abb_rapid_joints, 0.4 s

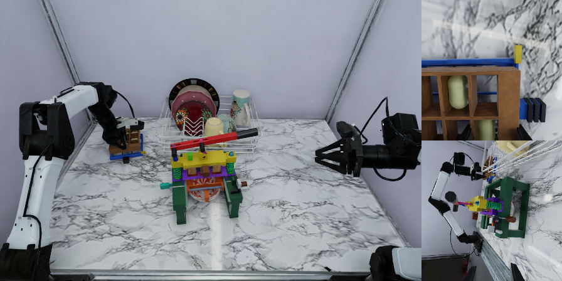R joints -12 68 48 -44 -69 11, 256 -293 229, 34 89 -32, 16 -39 -91, 29. L joints -2 144 131 -73 15 75, 500 343 56, 6 -25 -97, -98 -22 -1, 39. Camera -186 11 652, 77 -1 -64, 0 -100 2
T_ROB_R: MoveAbsJ [-11.7,68.1,48.1,-44.4,-69.0,10.6], vmax, fine, tool0;
T_ROB_R: g_MoveTo 29.0;
T_ROB_L: MoveAbsJ [-2.1,144.4,131.1,-73.3,14.6,75.2], vmax, fine, tool0;
T_ROB_L: g_MoveTo 39.3;

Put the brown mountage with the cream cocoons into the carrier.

T_ROB_R: MoveAbsJ [-11.7,68.1,48.1,-44.4,-68.8,10.7], vmax, fine, tool0;
T_ROB_R: g_MoveTo 30.1;
T_ROB_L: MoveAbsJ [-2.2,145.0,130.3,-72.6,14.5,75.0], vmax, fine, tool0;
T_ROB_L: g_MoveTo 0.0;
